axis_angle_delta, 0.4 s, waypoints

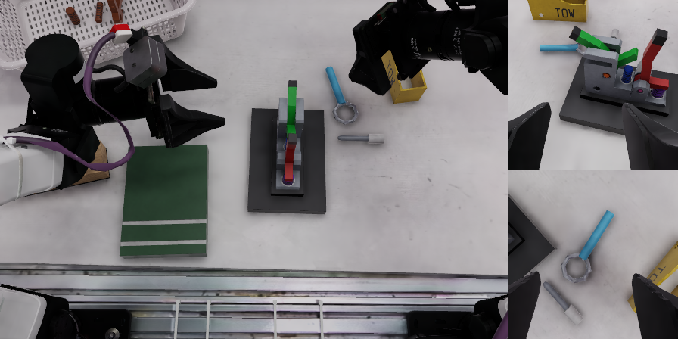R 384 -148 144, 51 55 -66, 72 -69 -2, 74. L 308 82 150, 21 -97 -8, -98 -21 1, 60. Camera -3 17 690, 36 1 -93, 1 -100 -1

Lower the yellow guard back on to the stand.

right position: 2.6 -6.7 -1.2; rotation: -0.22 0.38 -0.90 26.7
left position: 0.1 0.0 0.2; rotation: -0.05 -0.98 0.18 0.7; gripper: 6.0
